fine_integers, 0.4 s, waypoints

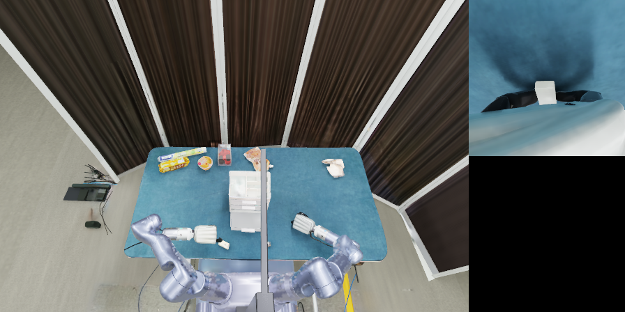R 361 -304 8, 41 -12 -91, 29 96 0, 21, tips -2 95 109, -15 117 136, -22 85 85, -38 77 76, -54 79 68. L 243 161 107, 10 -27 -96, -13 -96 26, 48, tips -5 88 121, 8 127 142, 19 82 84, 31 76 70, 49 80 63. Camera -117 45 1411, 54 1 -84, 0 -100 -1
36081,-30441,765,3942,26789,-868,2074,-159,9539,10866,-1511,11666,13619,-2231,8451,8527,-3775,7733,7620,-5430,7896,6791,24295,16089,10736,28607,-1682,1720,4750,-542,8816,12087,791,12712,14241,1857,8174,8374,3150,7601,6973,4894,8021,6287

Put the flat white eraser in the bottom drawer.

36062,-30418,5355,3942,26789,-868,0,-160,9537,10871,-1511,11666,13620,-2229,8452,8522,-3775,7733,7620,-5428,7896,6784,24298,16091,10739,28607,-1682,1722,5099,-544,8833,12062,792,12700,14239,1857,8174,8373,3150,7601,6973,4894,8021,6287
